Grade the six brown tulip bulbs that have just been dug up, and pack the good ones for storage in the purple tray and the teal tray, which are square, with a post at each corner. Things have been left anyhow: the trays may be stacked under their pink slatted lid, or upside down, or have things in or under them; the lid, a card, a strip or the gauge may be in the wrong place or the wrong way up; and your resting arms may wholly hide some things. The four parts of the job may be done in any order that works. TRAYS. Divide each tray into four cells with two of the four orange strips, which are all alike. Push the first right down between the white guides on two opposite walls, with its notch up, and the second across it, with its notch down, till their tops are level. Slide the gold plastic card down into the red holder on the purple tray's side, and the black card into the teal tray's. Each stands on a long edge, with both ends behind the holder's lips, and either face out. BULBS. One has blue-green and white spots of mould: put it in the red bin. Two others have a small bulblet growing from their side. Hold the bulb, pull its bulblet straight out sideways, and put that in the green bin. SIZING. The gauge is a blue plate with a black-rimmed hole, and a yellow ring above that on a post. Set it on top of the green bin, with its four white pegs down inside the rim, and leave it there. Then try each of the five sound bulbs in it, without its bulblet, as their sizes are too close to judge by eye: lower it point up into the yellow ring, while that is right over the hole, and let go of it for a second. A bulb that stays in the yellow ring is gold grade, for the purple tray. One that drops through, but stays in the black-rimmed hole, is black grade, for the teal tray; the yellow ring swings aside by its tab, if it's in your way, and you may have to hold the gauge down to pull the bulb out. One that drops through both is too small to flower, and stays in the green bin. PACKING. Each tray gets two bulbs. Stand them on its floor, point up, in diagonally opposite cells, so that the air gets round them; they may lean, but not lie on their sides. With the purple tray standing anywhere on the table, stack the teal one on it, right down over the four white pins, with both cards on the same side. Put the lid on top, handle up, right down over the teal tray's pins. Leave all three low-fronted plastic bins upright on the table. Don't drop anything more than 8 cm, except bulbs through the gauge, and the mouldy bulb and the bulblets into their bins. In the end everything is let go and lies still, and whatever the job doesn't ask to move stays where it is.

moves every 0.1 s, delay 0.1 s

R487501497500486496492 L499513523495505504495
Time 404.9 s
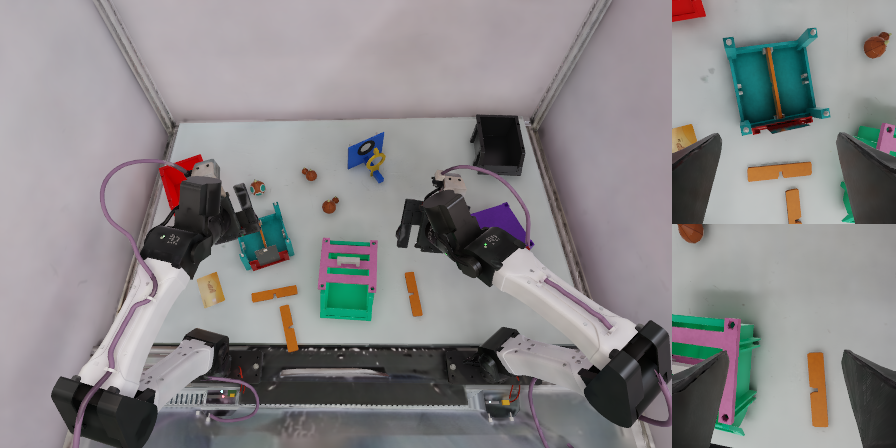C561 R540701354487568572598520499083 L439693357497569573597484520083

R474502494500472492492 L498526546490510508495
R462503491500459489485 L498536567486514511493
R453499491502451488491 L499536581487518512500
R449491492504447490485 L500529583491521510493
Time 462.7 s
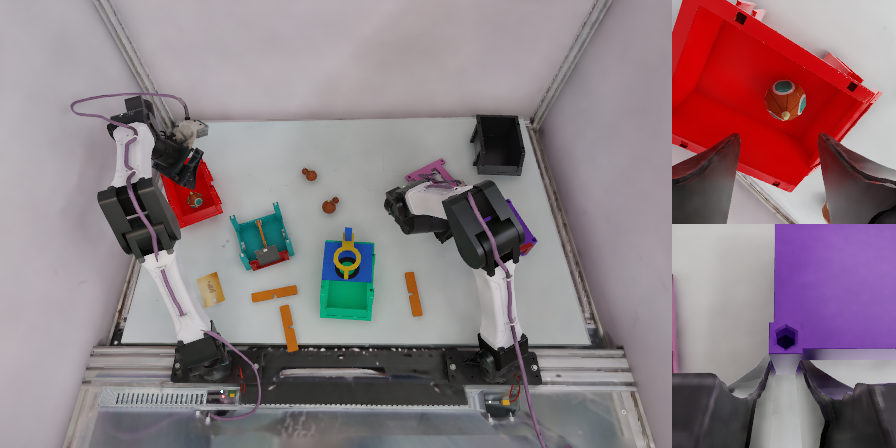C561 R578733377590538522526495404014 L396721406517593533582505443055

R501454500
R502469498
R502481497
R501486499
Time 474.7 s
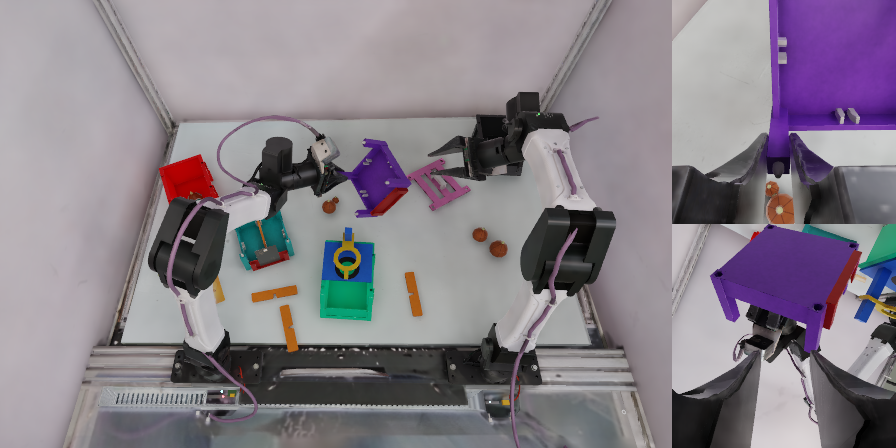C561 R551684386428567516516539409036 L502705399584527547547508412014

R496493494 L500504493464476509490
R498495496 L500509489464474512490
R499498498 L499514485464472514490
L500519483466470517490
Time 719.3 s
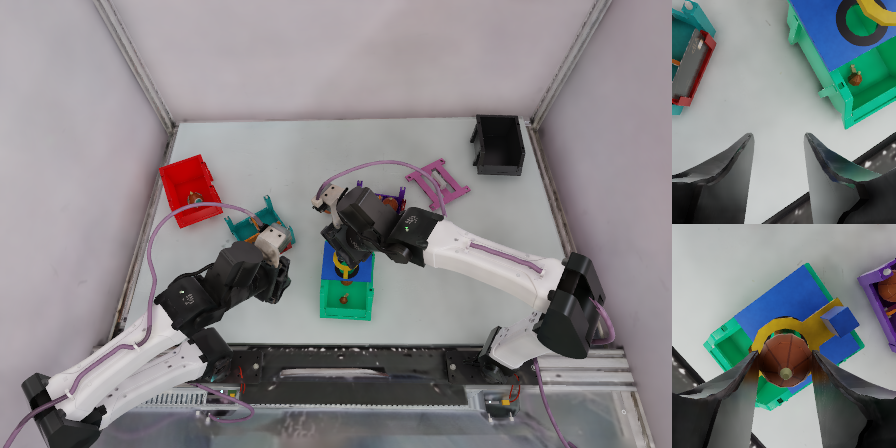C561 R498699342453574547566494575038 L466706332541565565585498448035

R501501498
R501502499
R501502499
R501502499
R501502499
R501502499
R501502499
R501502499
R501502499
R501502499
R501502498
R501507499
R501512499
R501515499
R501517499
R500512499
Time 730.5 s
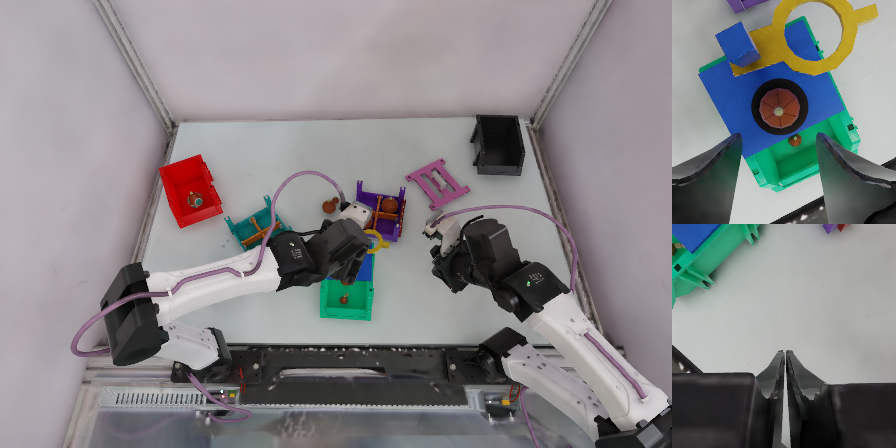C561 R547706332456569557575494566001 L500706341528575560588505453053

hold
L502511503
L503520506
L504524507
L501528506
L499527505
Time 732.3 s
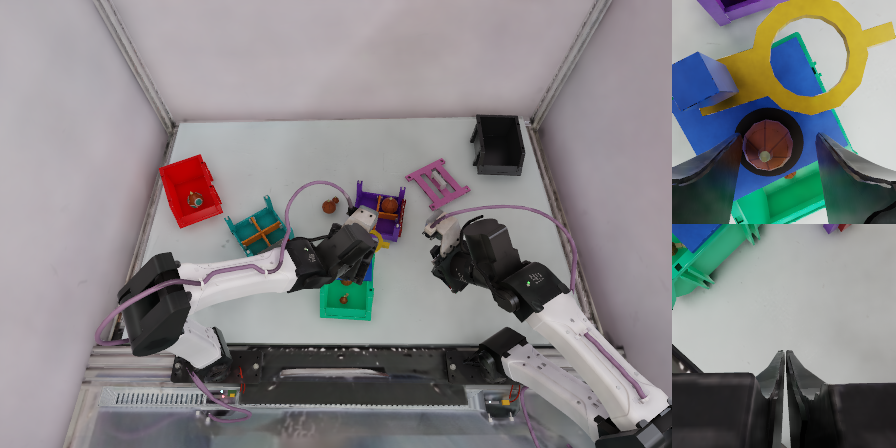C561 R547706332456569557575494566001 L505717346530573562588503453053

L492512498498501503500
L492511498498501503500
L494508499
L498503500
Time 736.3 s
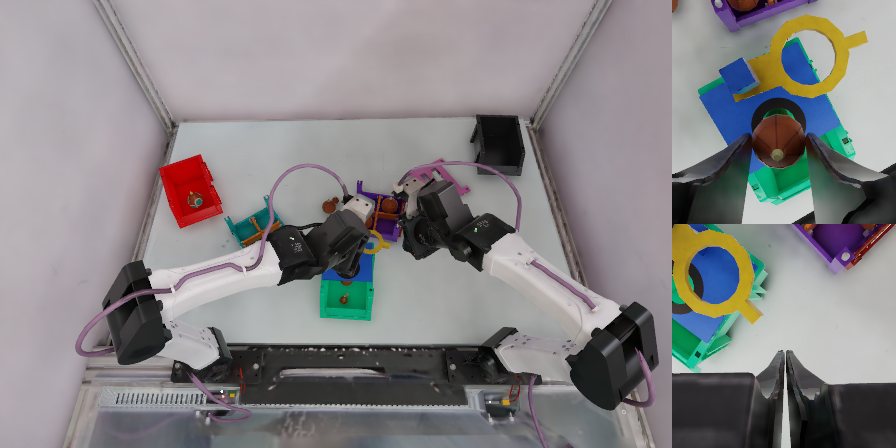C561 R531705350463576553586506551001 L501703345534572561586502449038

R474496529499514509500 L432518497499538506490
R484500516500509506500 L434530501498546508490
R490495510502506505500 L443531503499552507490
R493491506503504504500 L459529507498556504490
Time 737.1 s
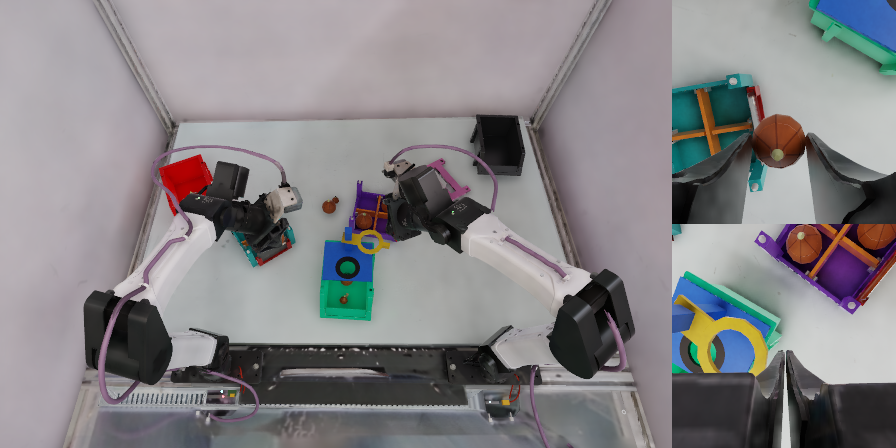C561 R524705358465575556591513539001 L463709357555577533544507411038

R497492503 L497517513500539493490
R497492503 L501516503498531493490
R498493503 L501514503496526493490
R499496502 L500521508495523494490
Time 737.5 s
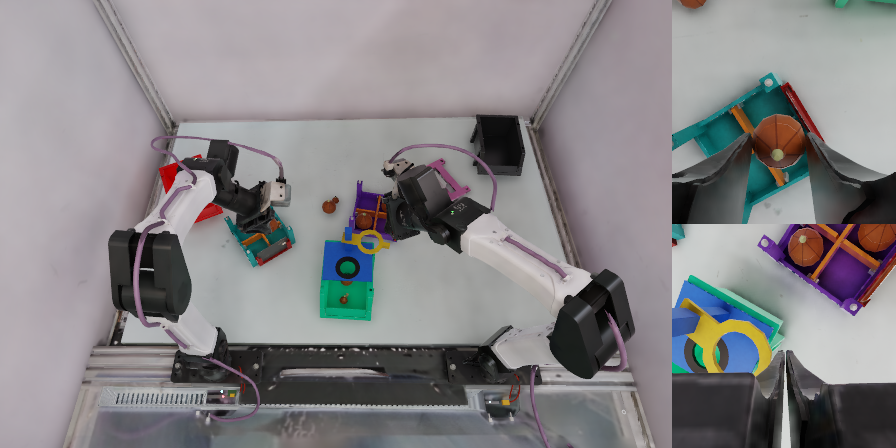C561 R523703359465574557591514538001 L459714368563577511505510401038

L500530509493522495490
L506539501492517495490
L512543494492513495490
L512532488493508495490
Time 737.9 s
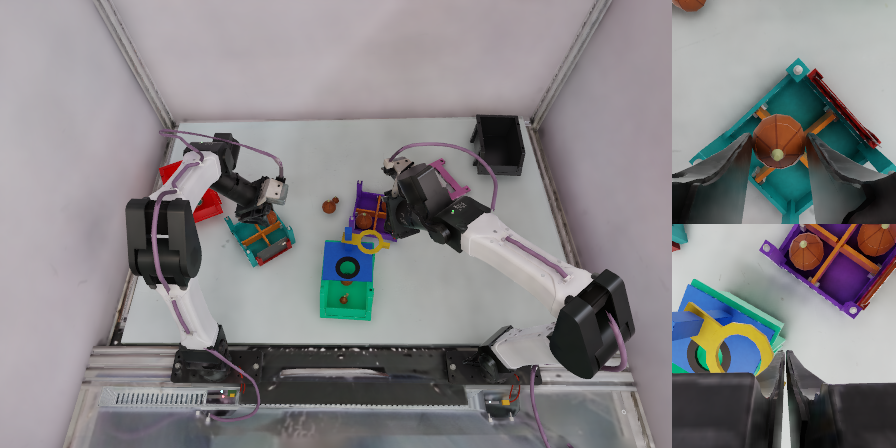C561 R523703359465574557591514538001 L457722375564577500487511401038

L512521487494505495490
L510515485493503495490
L510514483491502495490
L510514482490501495490
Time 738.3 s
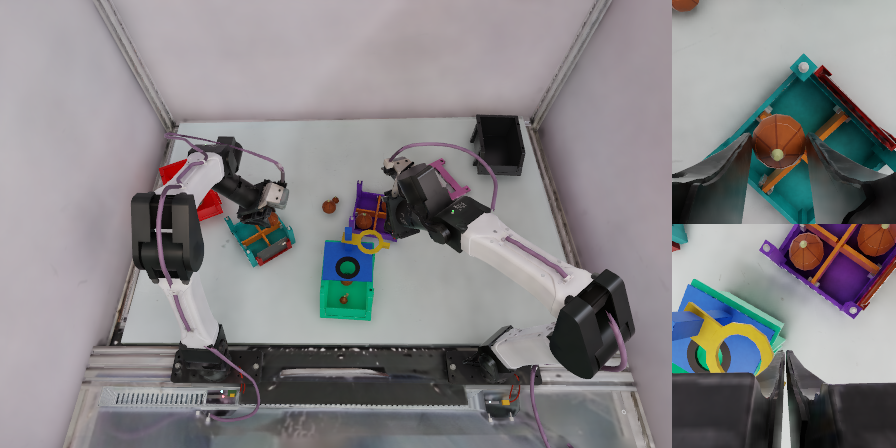C561 R523703359465574557591514538001 L457725377564577499483513402038

L510514481490501495490
L509513483491501496490
L507507488493501497490
L505501493496501498490
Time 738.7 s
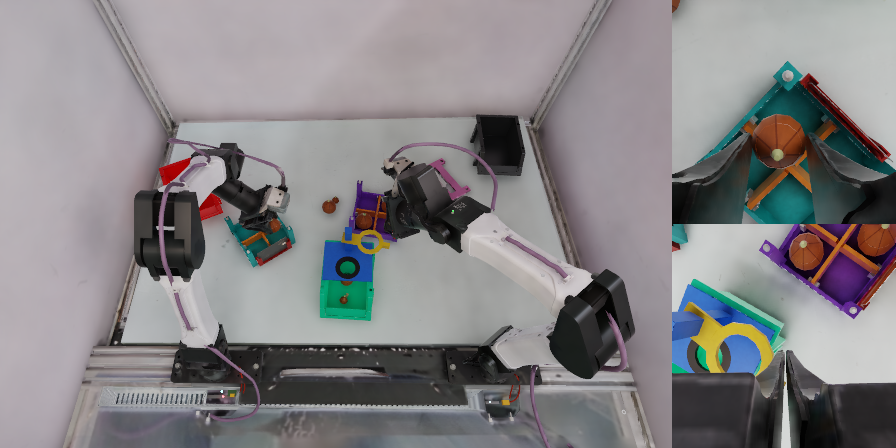C561 R523703359465574557591514538001 L458728374566575494482508402038

L503498496
L501497498
L500498500
hold
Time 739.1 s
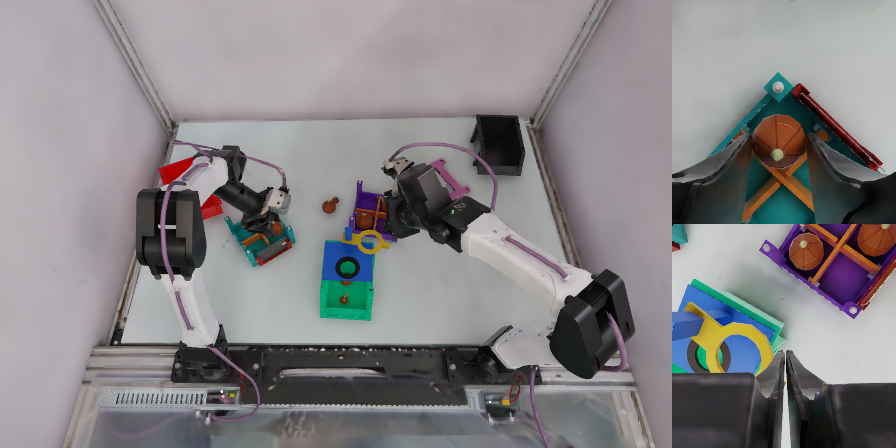C561 R523703359465574557591514538001 L460728372568573491482505402038

L499499502
L499499503
L499499503
L499499503
L499499503
L499499503
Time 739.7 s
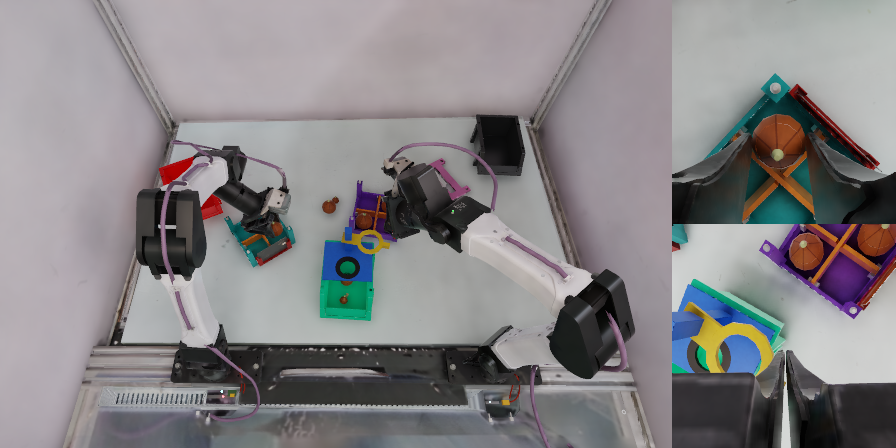C561 R523703359465574557591514538001 L460728372568573491482504402038

hold
hold
hold
hold
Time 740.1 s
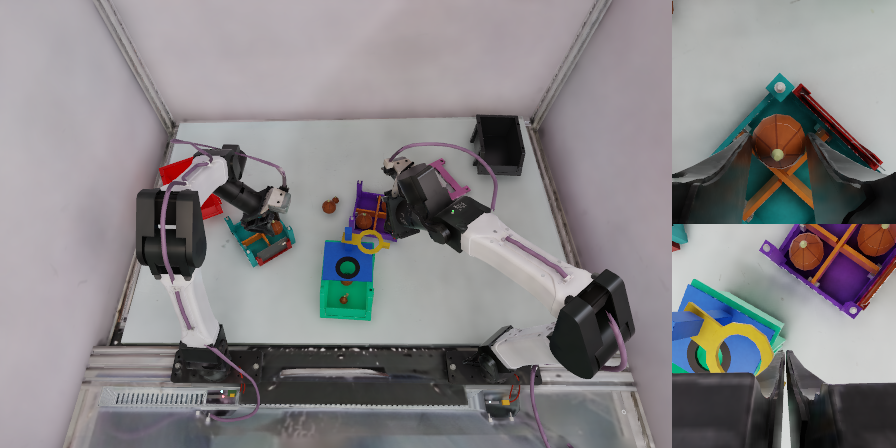C561 R523703359465574557591514538001 L460728372568573492482505402038

L499507499
L499513499
L499512499
L499516498
L499517497
L499516496
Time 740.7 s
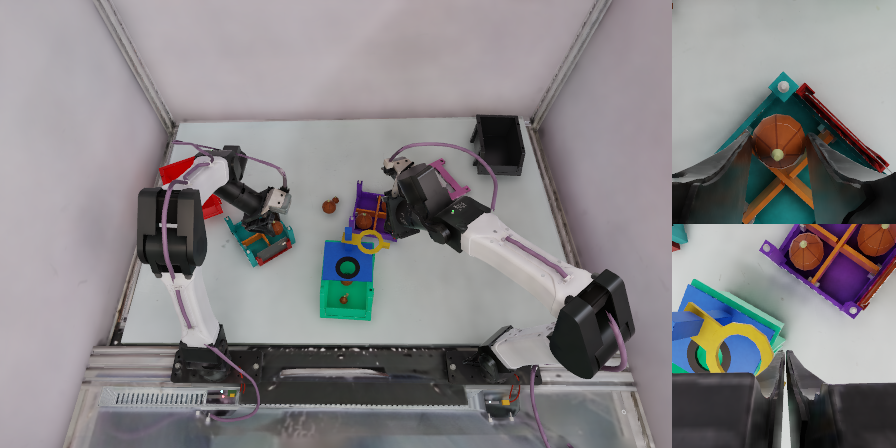C561 R523703359465574557591514538001 L460730373568573492482506402038

L499516497
L499515497
L499514497
L499515497
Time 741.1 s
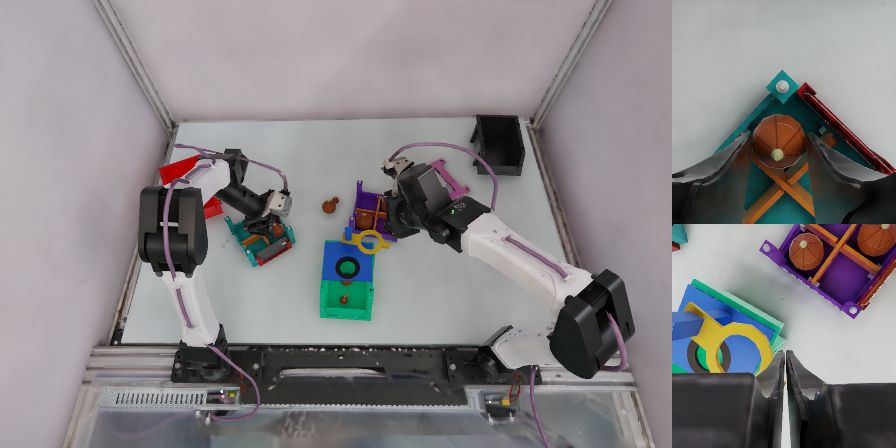C561 R523703359465574557591514538001 L460732373568573492482506402038

L499516497
L499515497
L499513496
L499510496
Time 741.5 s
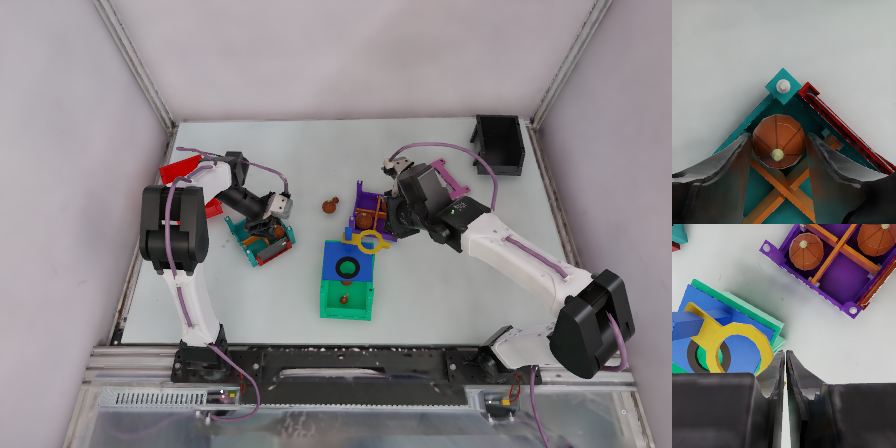C561 R523703359465574557591514538001 L460735373568573492482506402038

L499508496
L499507496
L499507495
L499506496
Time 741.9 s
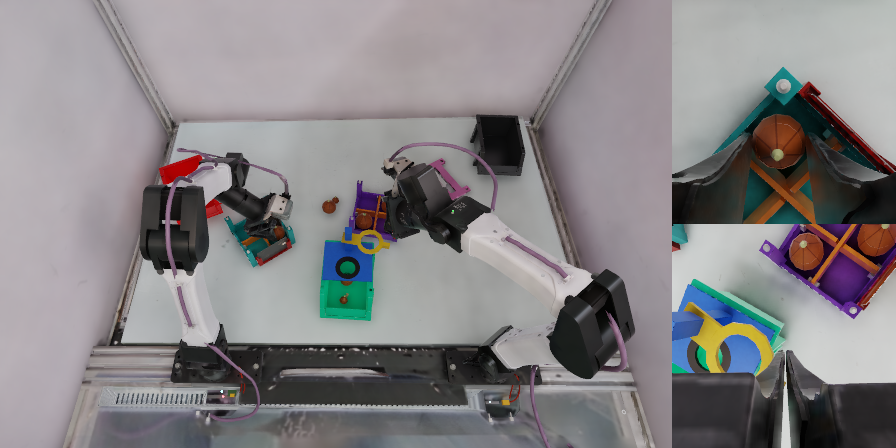C561 R523703359465574557591514538001 L460736373568573492482506402038

L499503498
hold
hold
hold
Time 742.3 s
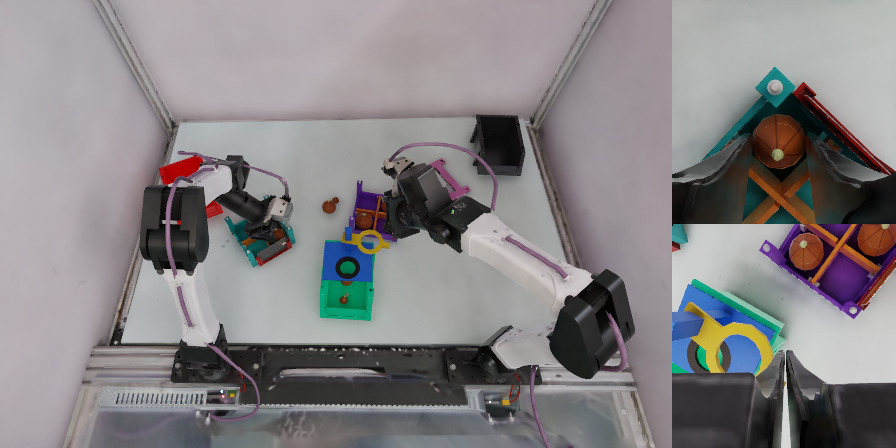C561 R523703359465574557591514538001 L460737372568573492482505402038

hold
R500507499
R500514499
R500519499 L499500500500500500514
R501523498 L499500500500500500508
R500520499 L499500500500500500507
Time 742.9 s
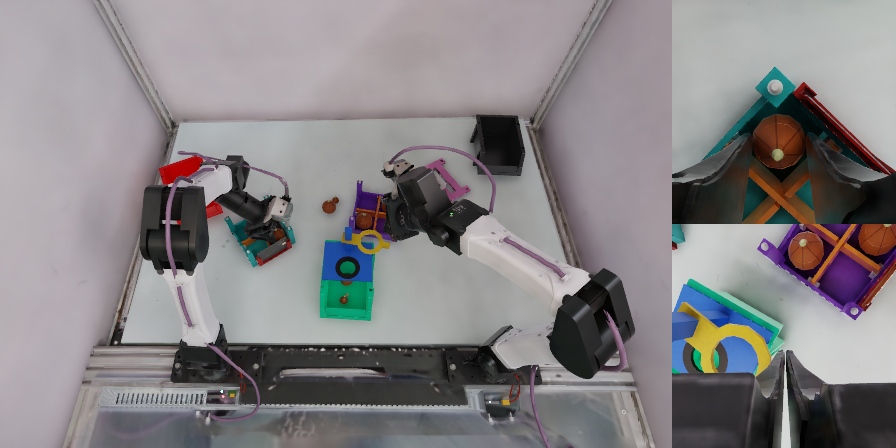C561 R523706359464574558591514539001 L460737372568573492482506402043

R499517500
R498513486 L500490499
R497511473 L501481499
R494509461 L502471499
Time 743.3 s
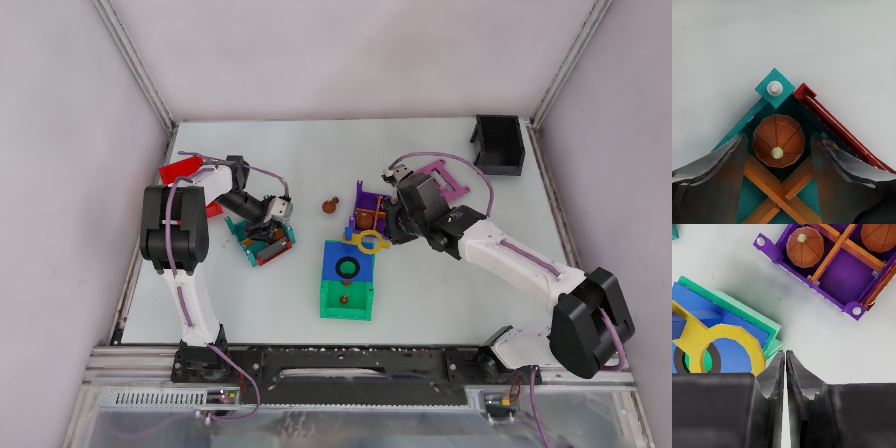C561 R523709358464573558591514539001 L460737372568573491482505402045

R490502458 L502462500
R487502461 L503456502
R485506463498504499500 L503453502503500500500
R483511467497505497500 L509457525503487498500
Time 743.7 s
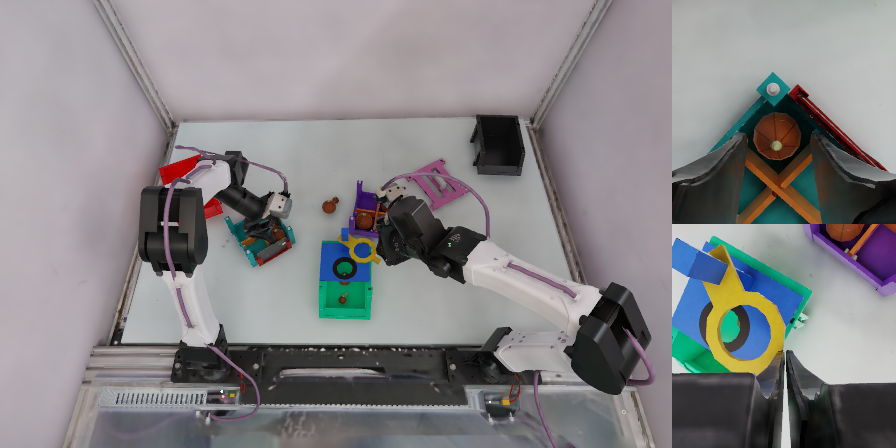C561 R517708345459571557589515544001 L460732371568573490481504402045

R482512471497506497500 L513462547503474495500
R483511479497507496500 L518471553502469494505
R484511486497507496500 L522476550503469492505
R487509494498507496500 L525479544504472491505
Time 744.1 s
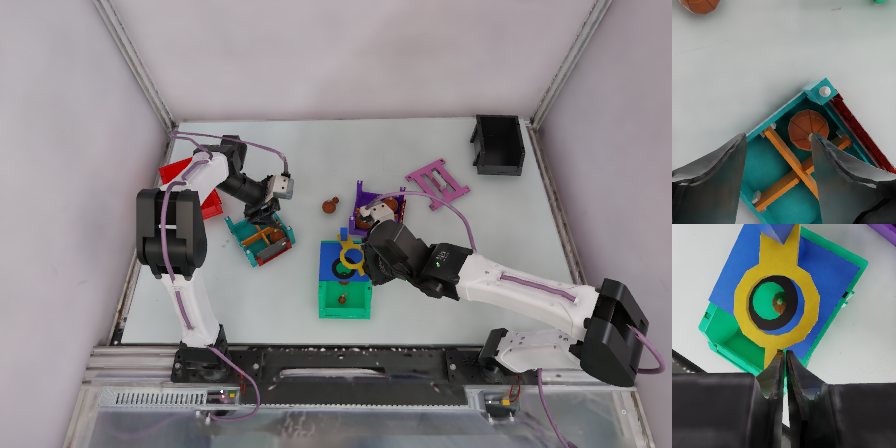C561 R509709335458572556588516545001 L461726380567574503500504400047

R489504498499507497500 L527479540504474490500
R491502499500506498500 L529482532505474490500
R491502500500505498500 L532483527505475491500
R495504500500505497500 L533483523507475492500
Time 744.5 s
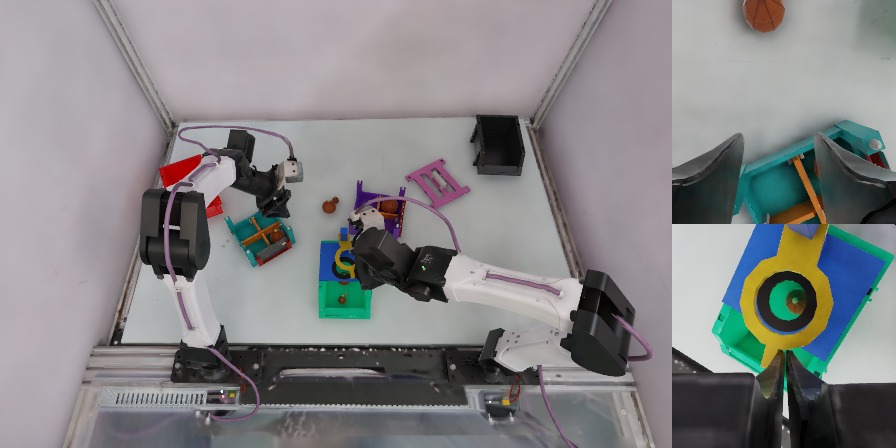C561 R505710334460573556589516542001 L467727388568571518523502403050

R497504501500504497500 L534482526508474492500
R500503501500504497500 L545488523509467492507
R501503502500503497500 L557494520510460490507
R501503502500503497500 L546490520510467491505
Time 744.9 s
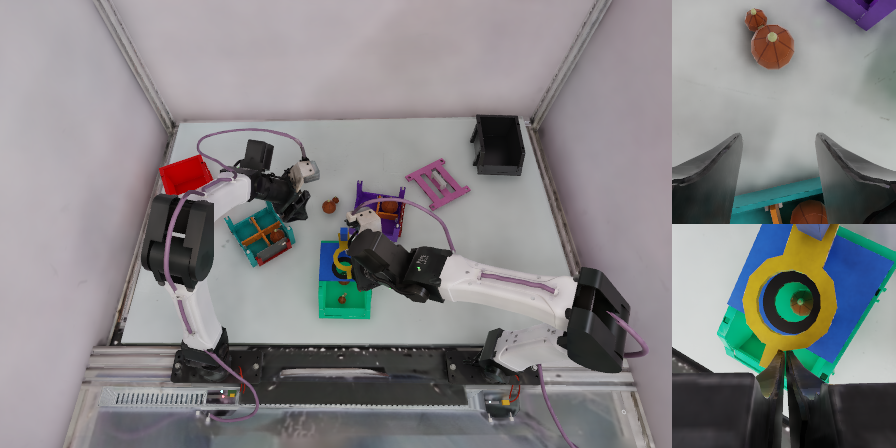C561 R503710334461573556590516541001 L477731388564570531544501410054

R502503501500503497500 L530479525511476491500
R502503501500503497500 L510467535513483491500
R503503500 L499468534512487493500
R502502500 L499472526510491494500
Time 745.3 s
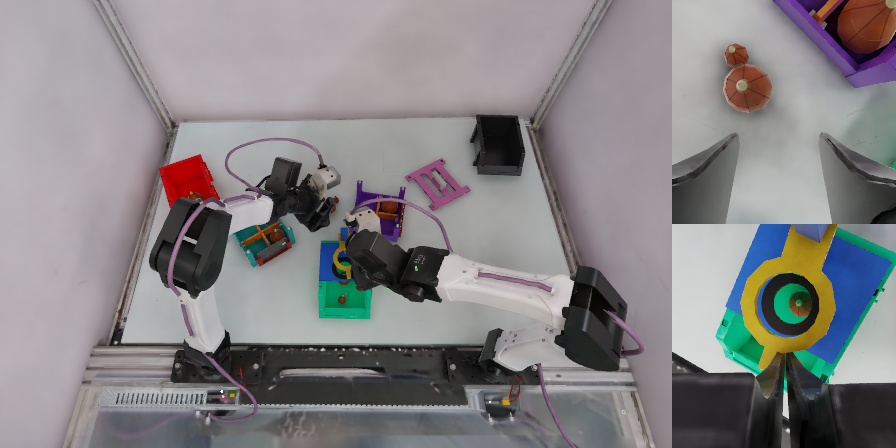C561 R503710334463573557591515540001 L487734388558569543559501419057

L500474521509494495500
L501475518509496495500
L502479514507498496500
L503485509505499498500
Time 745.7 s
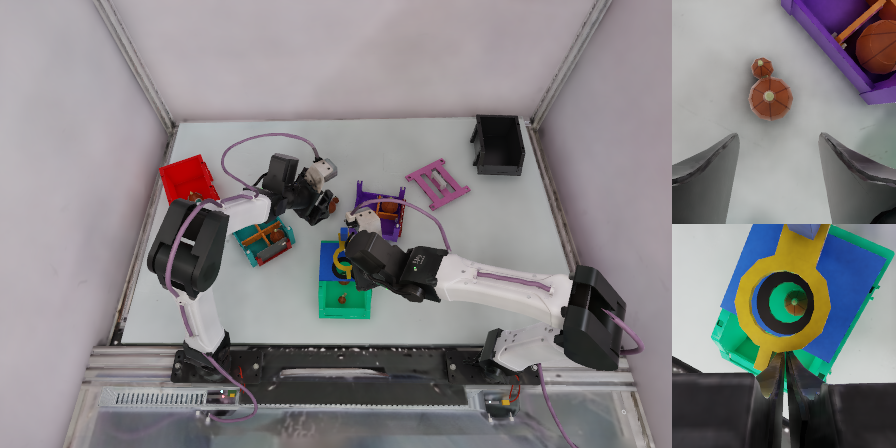C561 R504711334465574558591513538001 L486730391557565549564503423057

L502494504
L501499502
hold
hold
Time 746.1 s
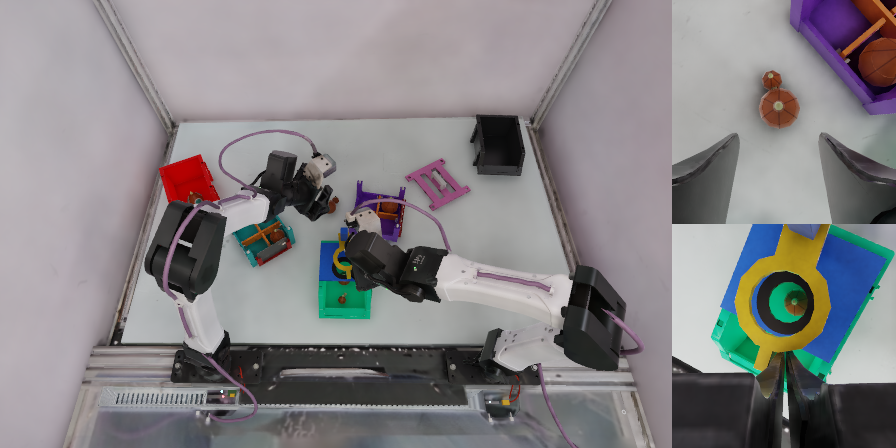C561 R504711334465574558591513538001 L486727393558562553565505424057

hold
L501502498
L500503498
L500503498
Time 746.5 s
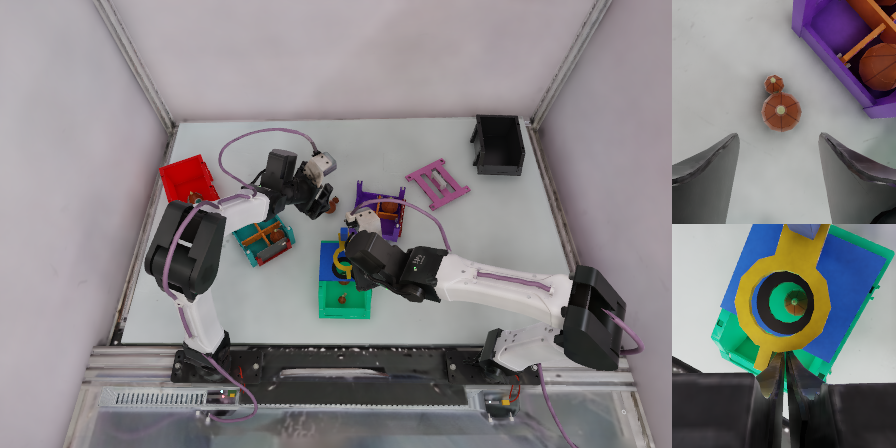C561 R504711334465574558591513538001 L486726394558561554565505424057

L500503498
L500503498
L500503498
L500503498
L500503498
L501503498
L501502499
L501502499
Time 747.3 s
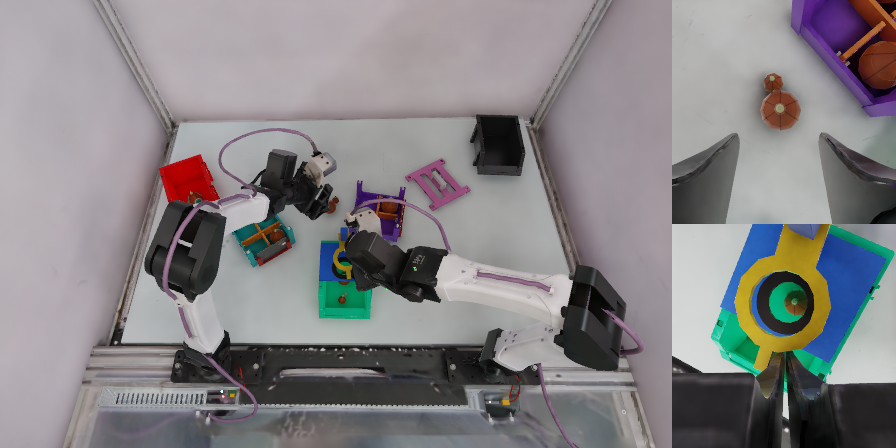C561 R504711334465574558591513538001 L486726394558562553565505424057

R498500500
R496499500
R494499500
R493498500
R493498501
R494498501
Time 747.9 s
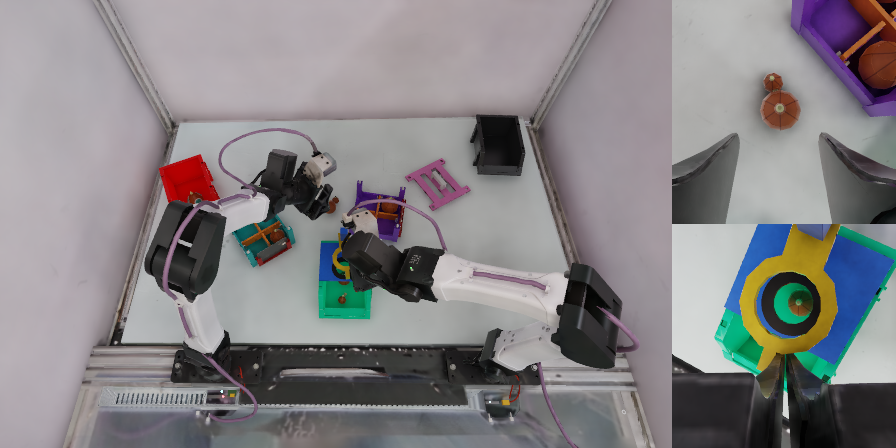C561 R502711334465574557591513539001 L486726394558562553565505424057

R495498502
R497498502
R499498502
R499497502
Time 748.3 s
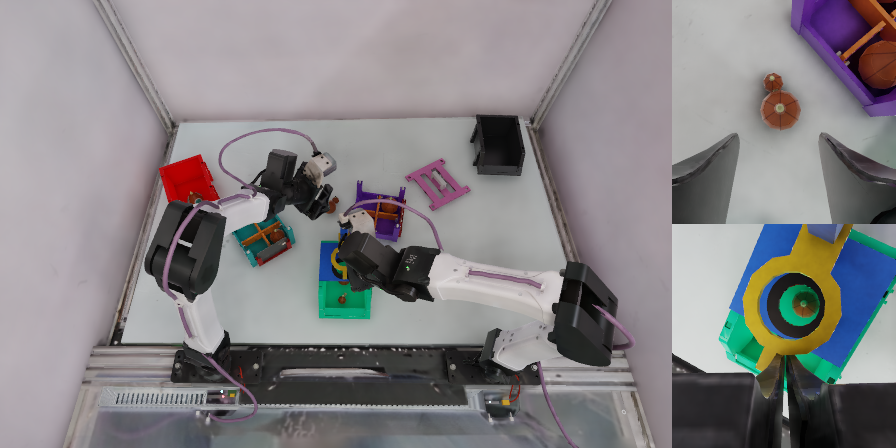C561 R501711334465574557591513540001 L486726394558562553565505424057

R499497502
R499497502
R499498502
R500498501
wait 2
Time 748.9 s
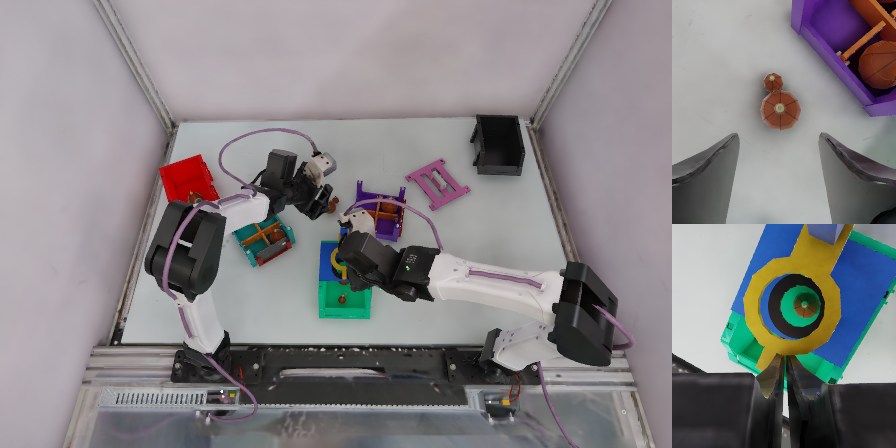C561 R501711334465574557591513539001 L486726394558562553565505424057

hold
R504492501 L504511503
R507486501 L507518506
R508483501 L509521508
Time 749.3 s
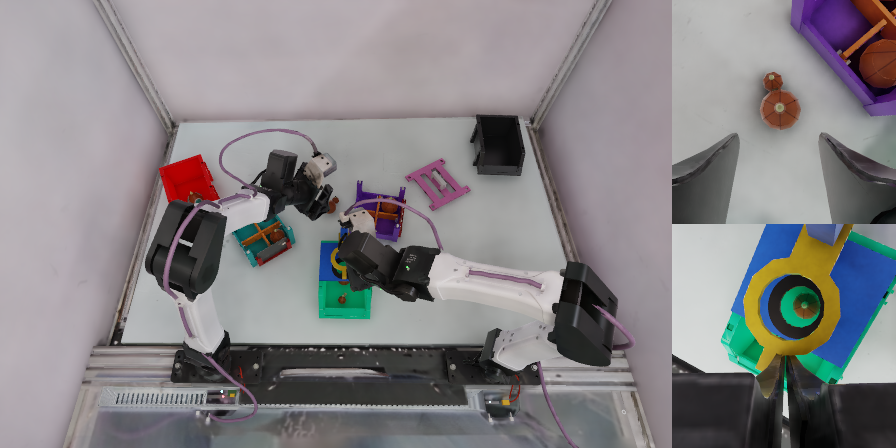C561 R501711334465574557591514539001 L486728394558562553565504424057

R512481500 L511517509
R515482500 L512508510504501498500
R516484499 L513501511505501497500
R515487499 L512499512505500497500
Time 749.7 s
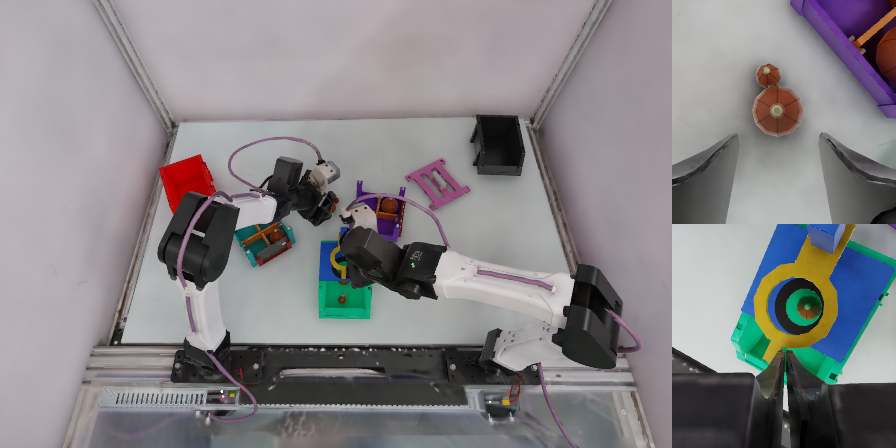C561 R501705334463573558591515539001 L487737394557565551565503424057

R513492499 L510497510504500497500
R511496499 L510497509504500498500
R510499498 L509498508503500498500
R509499499 L509499508503500498500
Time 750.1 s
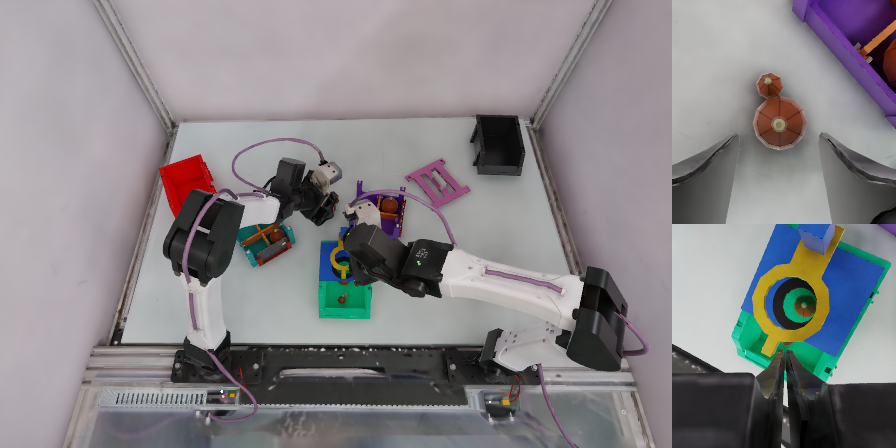C561 R503703334464573558591515538001 L489738396557564551564504423057

R508498499 L509501507502500498500
R508498499 L508499506502500498500
R507498499 L507496506503500498500
R504499499 L507493505503500498500
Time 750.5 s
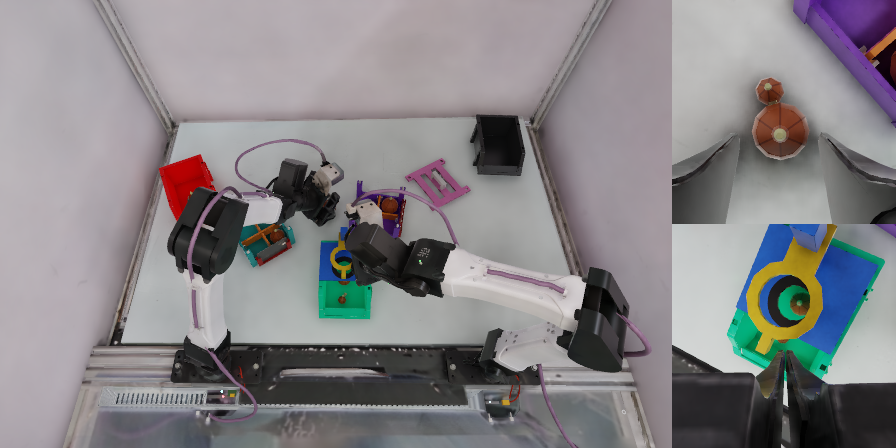C561 R504703334465573558591514538001 L490740397557564551564504423057

R502501498 L506492505503500498500
R500503498 L506493504502500498500
R499502498 L506493504502500498500
R499502499 L505494504502500498500
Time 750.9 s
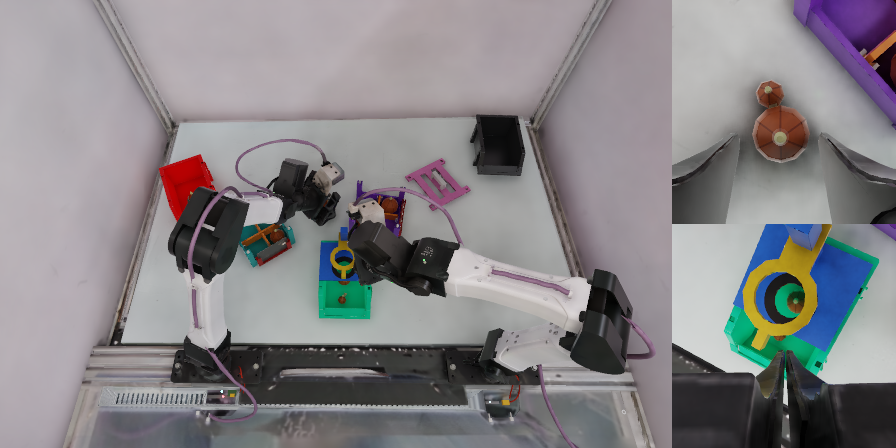C561 R505702334464573558591514539001 L490740397557564552564505423057

L503496502
L502498501
hold
hold
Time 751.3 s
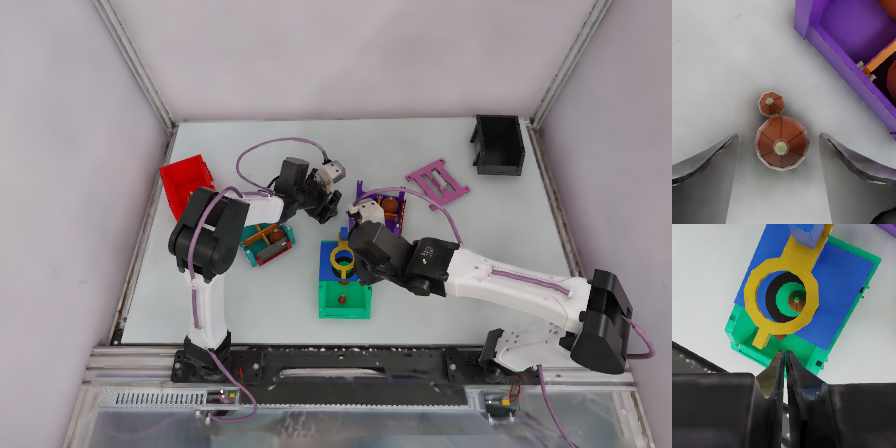C561 R505702334464574557591514539001 L491739398558562553564506423057

hold
L500500499500500500460
L500500500500500500460
L500500500500500500460
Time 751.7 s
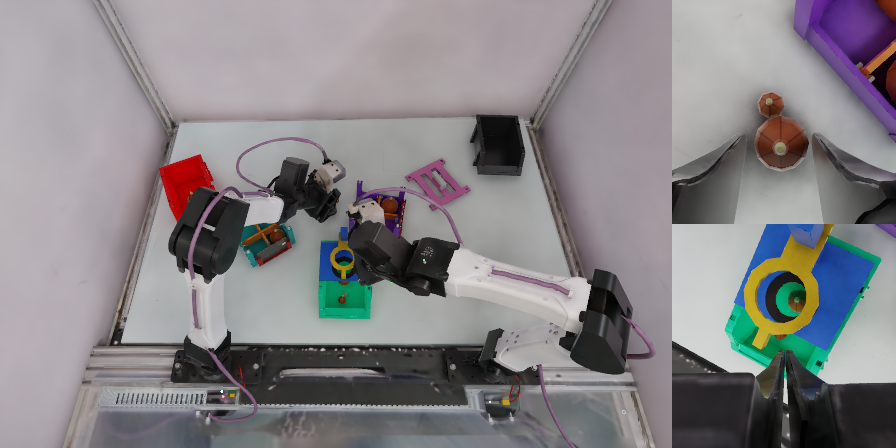C561 R505702334464574557591514539001 L491739398558562553564505423042

L499500499500500500462
L499500500500500500462
L499500500500500500462
hold
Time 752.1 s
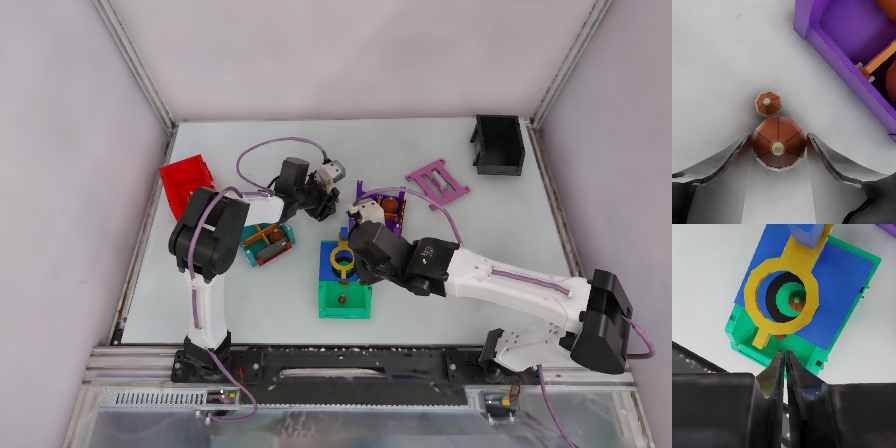C561 R505702334464574557591514539001 L491739398558562553564505423038

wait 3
R503492508502496503506 L500493500
R505482516504493506506 L501485502
R510480533509484511509 L501478502
R513478544514476517507 L501471502
R514482554519467521514 L507459492497511500490
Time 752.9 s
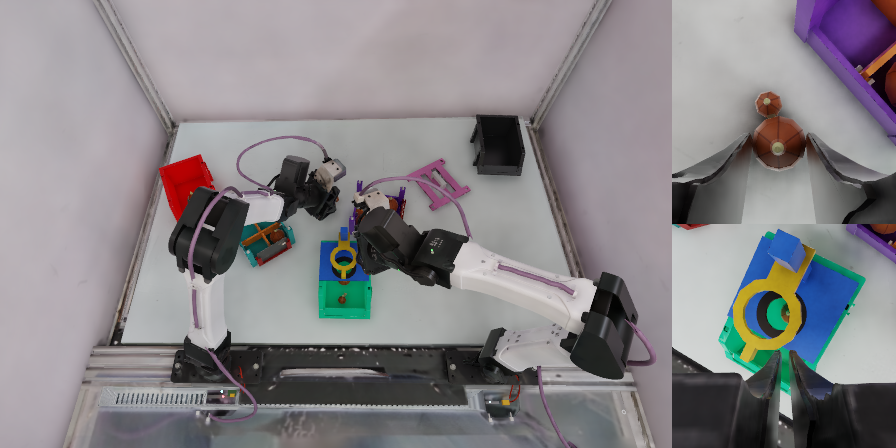C561 R508700341459571557589517543008 L491738399558562552564505423038

R510482559523460524510 L513448482495523499490
R504480561527454527516 L519438474493533497490
R500479560529450528510 L521436465492540494490
R499480556530447529516 L520440455489543491490
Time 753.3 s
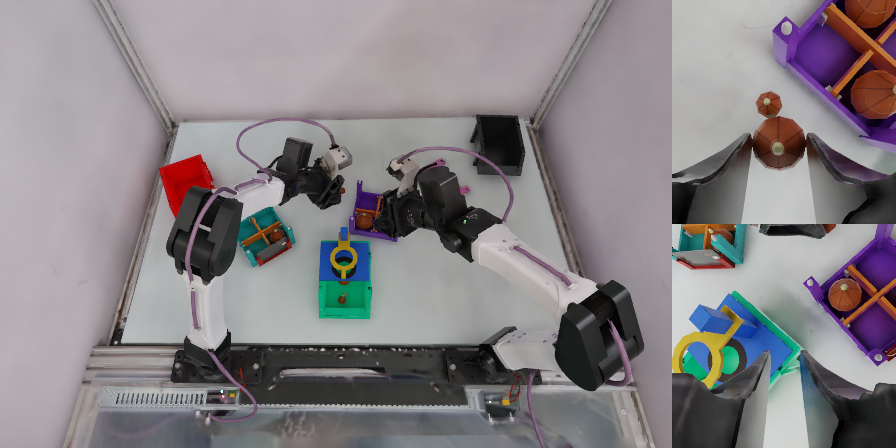C561 R519699363435553555574526562025 L497725399566563541551502414038

R500476553532447530510 L518445448486543489490
R494466533529458525507 L517451445484542485490
R490462511525469518500 L516459443481541483490
R488465490518479510500 L507479450481530487490
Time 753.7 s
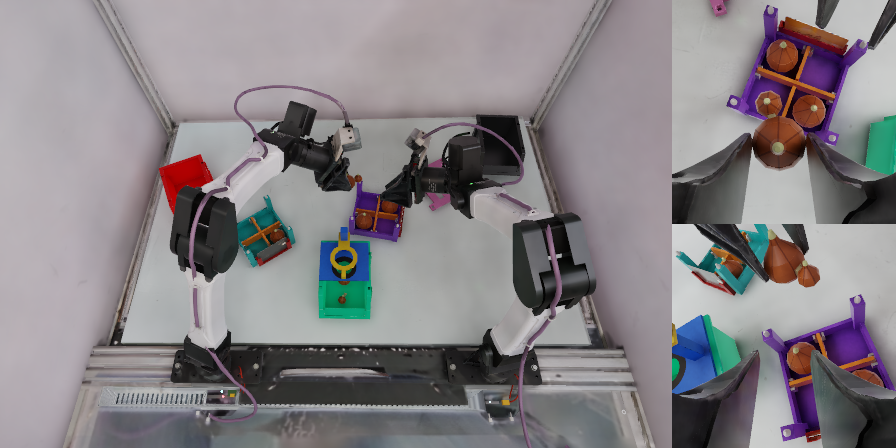C561 R524702383411527535542528586038 L506704392582556511515498401038

R487470487513484507500 L500491460484519491490
R491478490509490504500 L495498468487510495490
R492482491507492503500 L495498478490506496490
R494486493505494502500 L495498485492504496490
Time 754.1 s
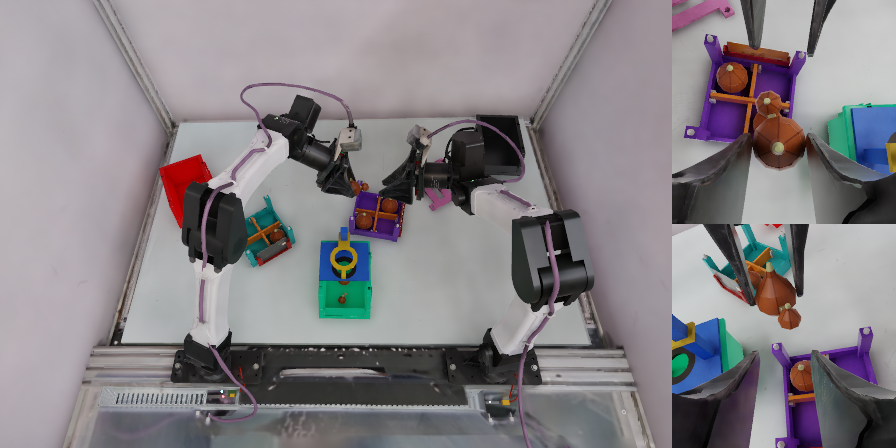C561 R522697381405519526530522593038 L509701385586551491496489401038

R496488496504497502500 L496498487493503497490
R499491498503499501500 L496498490494502497490
R501495499 L497499494495501498490
L499500496497500499490
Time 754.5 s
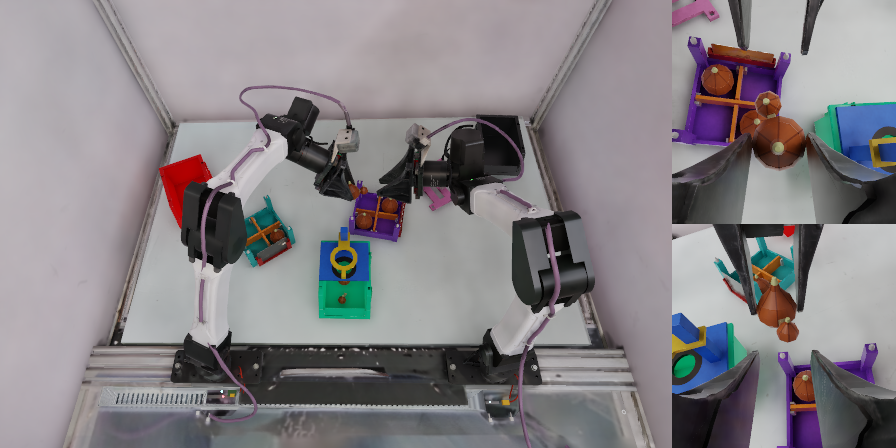C561 R521694380404516523525518595038 L508700382587548486493484401038

R501503500 L500502498
R501505501 L500502500
R501505501 L500503500
R501505501 L500503500
